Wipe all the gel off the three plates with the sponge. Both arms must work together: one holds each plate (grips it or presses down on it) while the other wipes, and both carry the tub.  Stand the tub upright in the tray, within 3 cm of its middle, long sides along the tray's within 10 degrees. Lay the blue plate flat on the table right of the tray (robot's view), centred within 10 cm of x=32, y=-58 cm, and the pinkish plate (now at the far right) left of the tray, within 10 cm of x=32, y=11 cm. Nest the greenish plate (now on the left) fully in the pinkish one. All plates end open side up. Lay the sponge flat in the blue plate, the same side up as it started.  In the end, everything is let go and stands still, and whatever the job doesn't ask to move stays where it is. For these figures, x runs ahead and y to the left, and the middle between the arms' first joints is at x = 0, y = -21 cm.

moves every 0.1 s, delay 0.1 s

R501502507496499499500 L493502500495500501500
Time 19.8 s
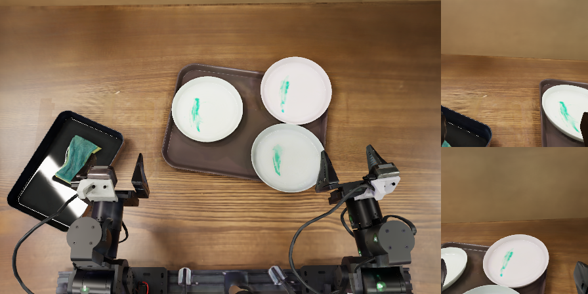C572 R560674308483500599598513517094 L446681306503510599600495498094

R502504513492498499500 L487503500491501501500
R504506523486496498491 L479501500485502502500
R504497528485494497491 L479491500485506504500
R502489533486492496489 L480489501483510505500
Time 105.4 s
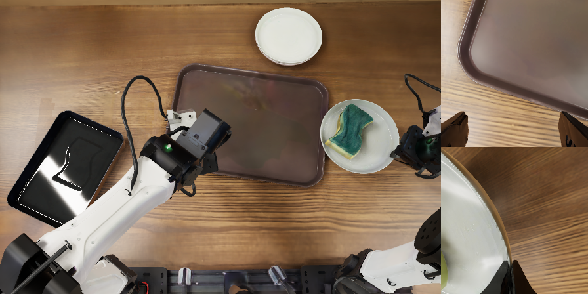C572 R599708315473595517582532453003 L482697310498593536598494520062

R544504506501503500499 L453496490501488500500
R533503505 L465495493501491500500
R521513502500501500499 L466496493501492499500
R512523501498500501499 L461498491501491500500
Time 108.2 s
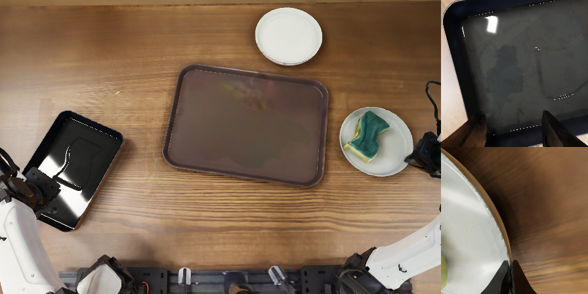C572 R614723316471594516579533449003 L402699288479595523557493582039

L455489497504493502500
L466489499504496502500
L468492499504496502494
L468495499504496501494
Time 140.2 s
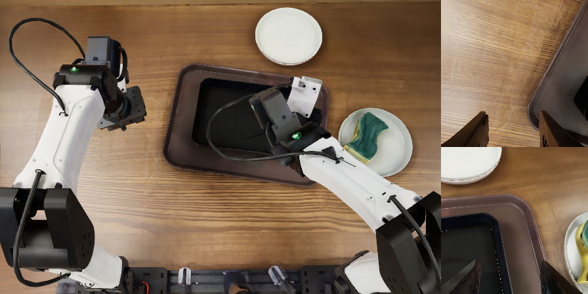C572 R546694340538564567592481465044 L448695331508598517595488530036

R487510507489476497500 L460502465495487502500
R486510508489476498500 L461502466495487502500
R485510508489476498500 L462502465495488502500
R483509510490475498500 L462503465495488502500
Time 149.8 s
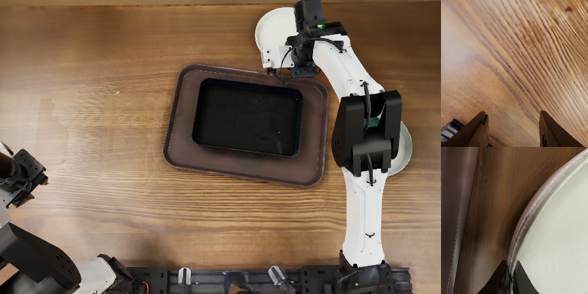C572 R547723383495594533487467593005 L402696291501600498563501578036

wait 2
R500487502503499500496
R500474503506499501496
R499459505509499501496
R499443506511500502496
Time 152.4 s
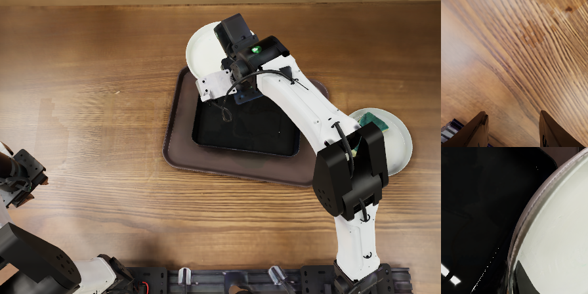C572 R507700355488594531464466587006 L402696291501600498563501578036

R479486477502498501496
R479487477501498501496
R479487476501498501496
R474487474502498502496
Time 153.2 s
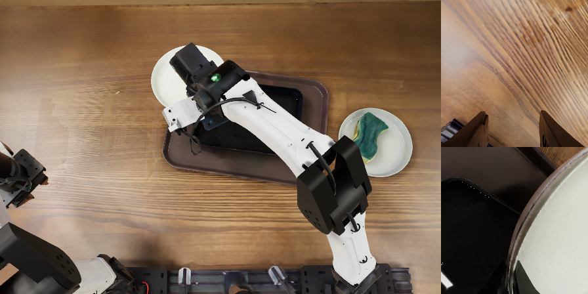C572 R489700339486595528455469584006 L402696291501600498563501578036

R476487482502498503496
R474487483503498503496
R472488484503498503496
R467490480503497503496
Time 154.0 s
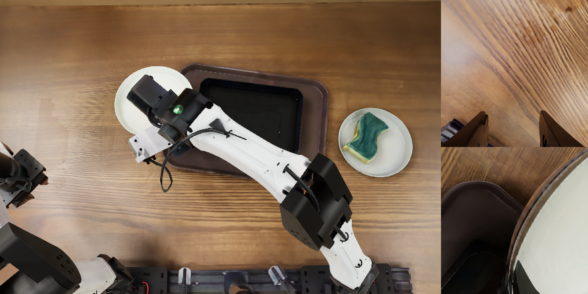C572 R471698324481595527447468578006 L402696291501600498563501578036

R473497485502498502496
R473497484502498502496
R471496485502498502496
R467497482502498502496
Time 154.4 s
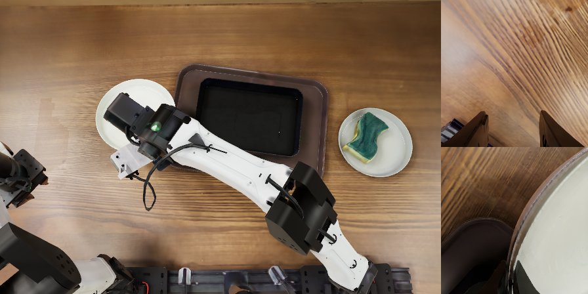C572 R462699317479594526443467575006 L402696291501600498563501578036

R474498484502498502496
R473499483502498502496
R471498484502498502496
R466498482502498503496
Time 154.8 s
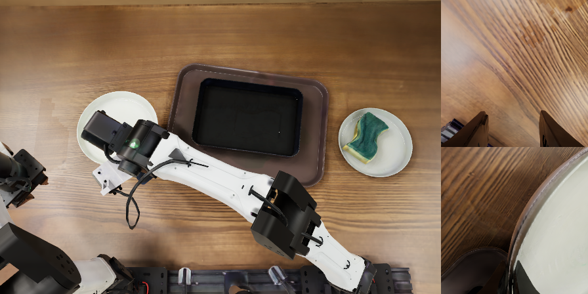C572 R452700309478594525439467572006 L402696291501600498563501578036

R474499485502498502496
R481512490
R487523495501500500496
R489528498
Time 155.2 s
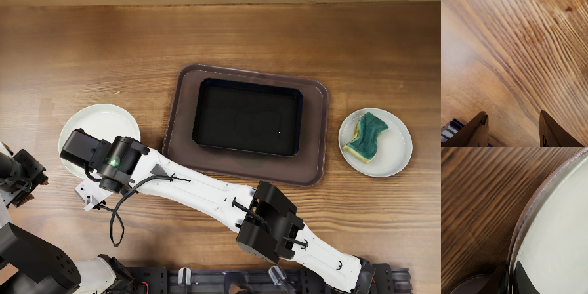C572 R444702303475594524436465569006 L402696291501600498563501578036

R497535498500501497496
R501535498500501496496
R504533499499501496496
R505530500499501496496
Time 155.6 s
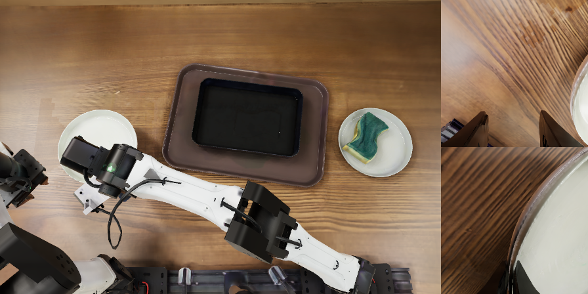C572 R441710303475594524436466569006 L402696291501600498563501578036

R505526500500501497496
R504522500
R504519500
R504518500
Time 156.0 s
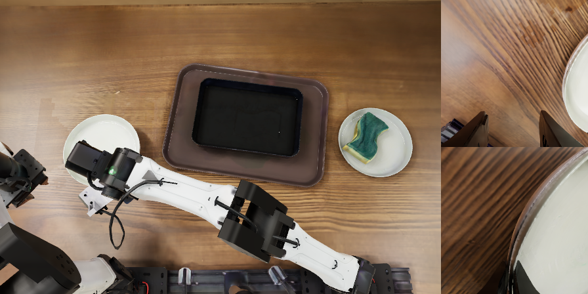C572 R441716303477594524436467569006 L402696291501600498563501578036

R505518500
R505518500500501497496
R505518500500501497496
R504515500
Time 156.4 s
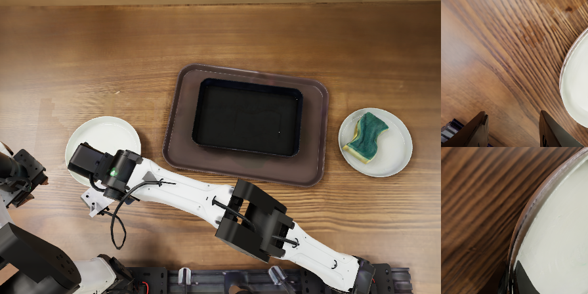C572 R441719303477594524435467569006 L402696291501600498563501578036

R504511500
R504508500
R505508500
R504507500
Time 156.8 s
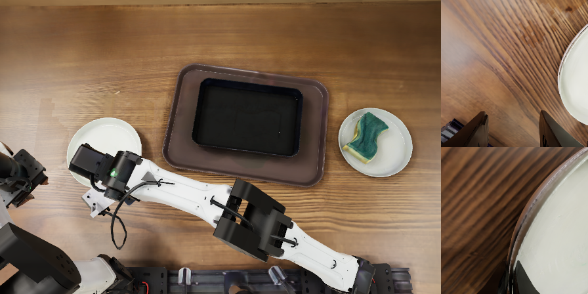C572 R441721303477595524435467569006 L402696291501600498563501578036

R504507500
R503505500
R502503500
R502503500
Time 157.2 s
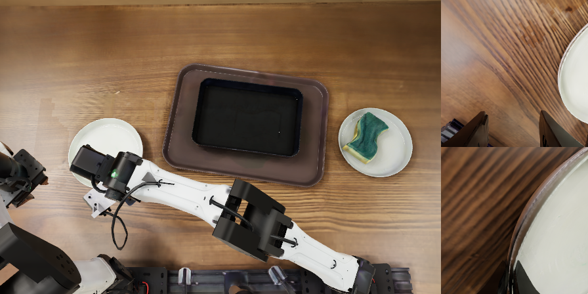C572 R442722303478595524435467569006 L402696291501600498563501578036

R503502500
R503503500
R503502500
R503502500
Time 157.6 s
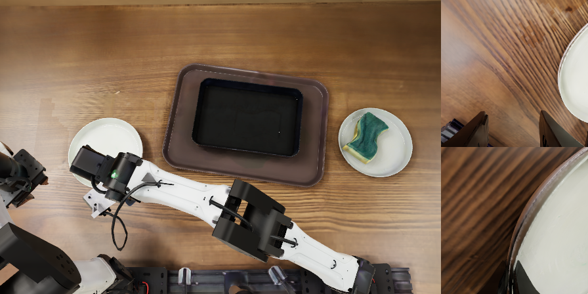C572 R442722303478594525436467569006 L402696291501600498563501578036

R503502499
R503502499
R503501499
R502501500
R502501500
R501501500499500499523
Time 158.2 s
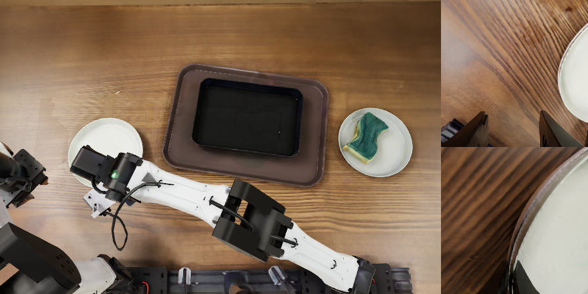C572 R442722303478594525436467569006 L402696291501600498563501578036

R501501500499500499523
R499500500500500501516
R495499501
R496498501
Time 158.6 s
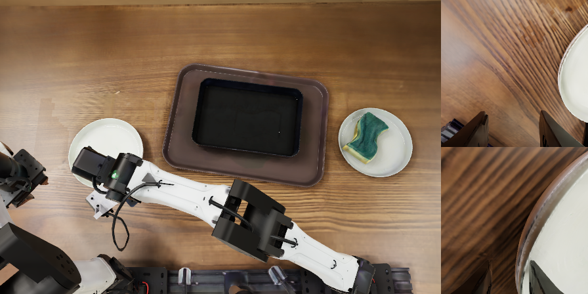C572 R443723302480595524435469569027 L402696291501600498563501578036

R496496502
R495486501501500504500
R495476501502500505500
R495464500503500507500
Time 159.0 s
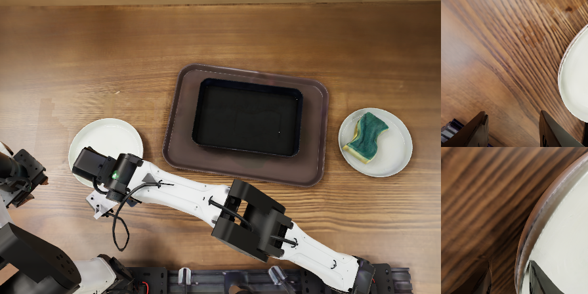C572 R443723302480595524435469569027 L402696291501600498563501578036

R494451501504500510500
R495437501504500511500
R496430500504500511500
R499430498503500508500
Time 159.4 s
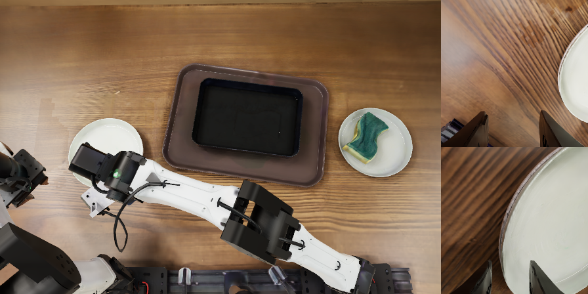C572 R442714302475593526437464569027 L402696291501600498563501578036

R497428498503500508500
R494432500503500509500
R493436500504500510500
R493451499503500509500
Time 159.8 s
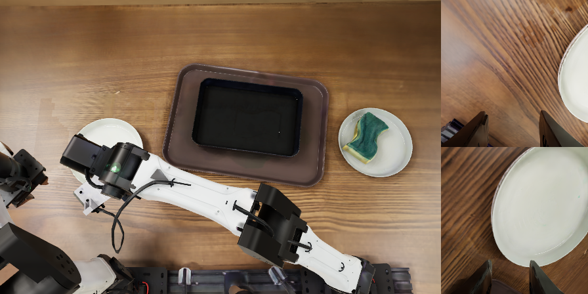C572 R444700302473593527438462568027 L402696291501600498563501578036

R494463499503500508500
R496471498502500506500
R497474498502500505500
R496473498502500506500
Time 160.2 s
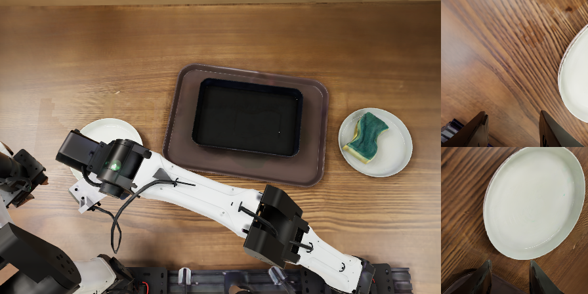C572 R443696302471592527439461568027 L402696291501600498563501578036

R495473499502500506500
R496476499502500505500
R497483498502500504500
R499493499
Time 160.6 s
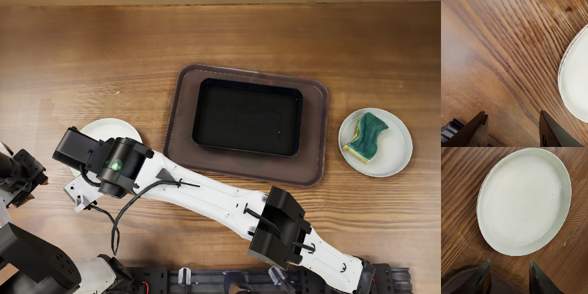C572 R442690302467590529440457568027 L402696291501600498563501578036

hold
R501506501
R501507501
R501507500
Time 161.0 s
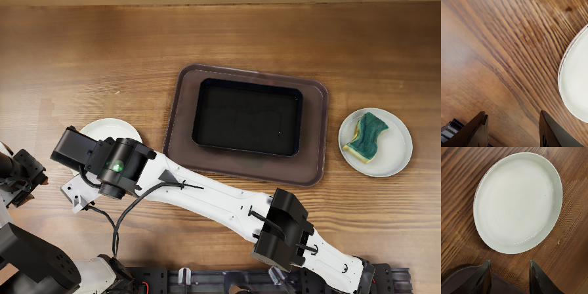C572 R441687302465589530441455567027 L402696291501600498563501578036

R502507500
R502507500
R502506500
R502505500
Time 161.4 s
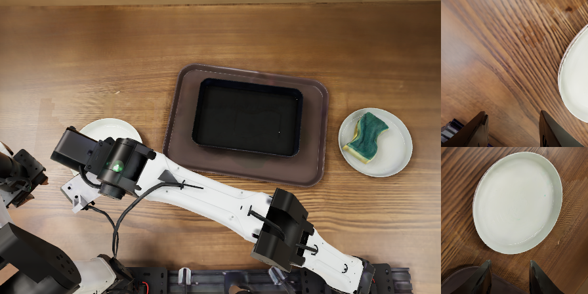C572 R442688302466589530441455567027 L402696291501600498563501578036

R501504500
hold
hold
hold
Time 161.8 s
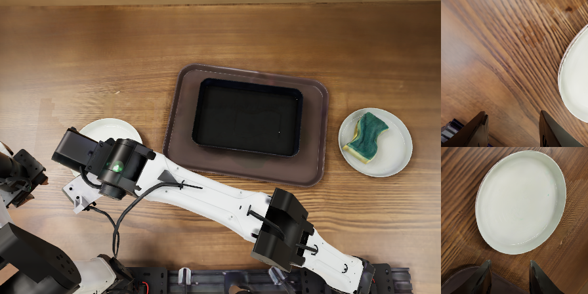C572 R442689302467590529441456567027 L402696291501600498563501578036

hold
hold
hold
hold
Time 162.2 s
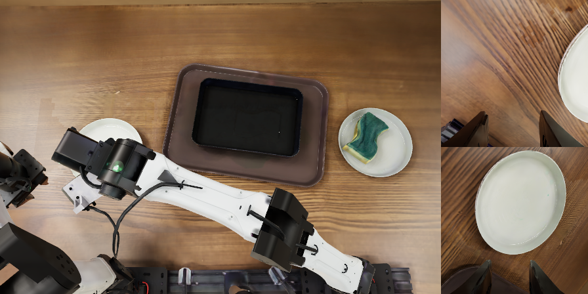C572 R442689302466589529441456567027 L402696291501600498563501578036

hold
hold
hold
hold
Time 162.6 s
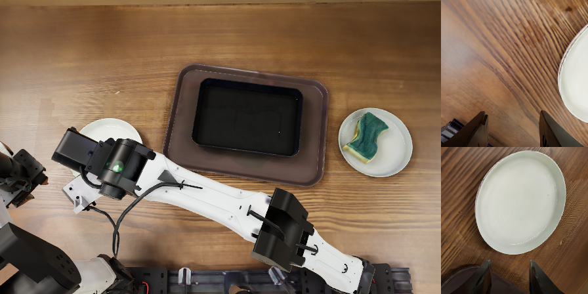C572 R442689302466589529441456567027 L402696291501600498563501578036

hold
hold
hold
hold
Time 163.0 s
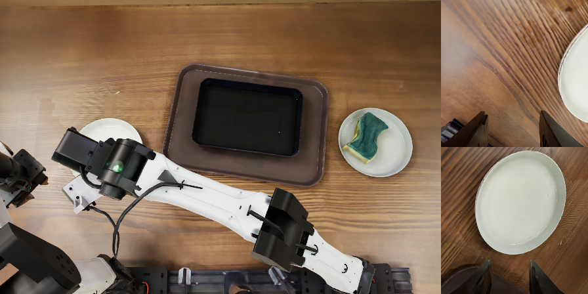C572 R442689302466589529441456567027 L402696291501600498563501578036

done
